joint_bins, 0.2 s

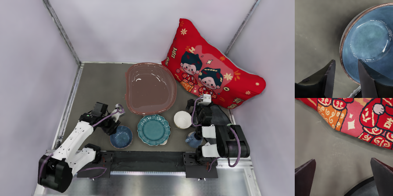R joints 1 80 9 61 4 2, 348 -312 91, 98 -6 -20, -6 -100 -4, 88. L joints -16 55 35 -49 21 28, 155 212 77, 20 -44 -88, -75 -64 15, 35. Camera -141 22 977, 50 -1 -87, 1 -100 2

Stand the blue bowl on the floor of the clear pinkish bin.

128 128 128 128 128 128 255 124 133 123 140 126 124 99
